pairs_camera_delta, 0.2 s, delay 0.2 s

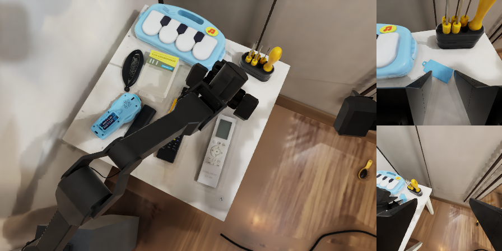R 333 -46 491, 9 -58 81, 99 10 -4, 86. L 109 -112 779, 37 -40 84, 83 54 -11, 36. Camera 762, 0 -26 -96

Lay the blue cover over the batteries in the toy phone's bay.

R: position x=+0 y=+0 z=+0 rotation rx=+0.1 ry=+0.0 rz=+0.0 | L: position x=+13 y=-15 z=+17 rotation rx=+0.0 ry=+0.1 rz=-0.2 grip=-1
